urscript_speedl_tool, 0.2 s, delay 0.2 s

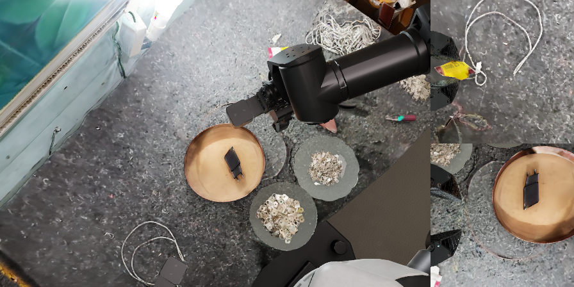R 143 983 246, 0 100 0, -44 0 90, 45. L -142 1032 -209, -1 100 0, 86 0 -51, 26. Camera 1103, 0 98 17, 100 0 0

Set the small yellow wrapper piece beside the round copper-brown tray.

speedl(in_tool([0.000, 0.000, 0.000, 0.00, 0.00, 0.00]), a=5) # right
rq_move(132) # right
speedl(in_tool([0.271, 0.031, -0.023, 0.03, 0.01, 1.01]), a=5) # left
rq_move(255) # left
